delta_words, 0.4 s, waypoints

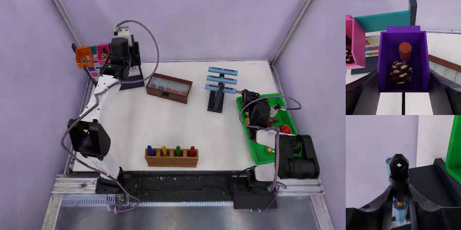R 338 809 561, 20 21 96, -3 98 -20, 22. L -220 660 671, -9 39 92, 100 3 9, 66. Camera 973, -2 88 48, 100 3 0

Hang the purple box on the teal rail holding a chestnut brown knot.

R right 0 tipaway 0 close 22 L left 15 up 7 away 21 tipaway 2 ccw 5 tipright 1 close 41
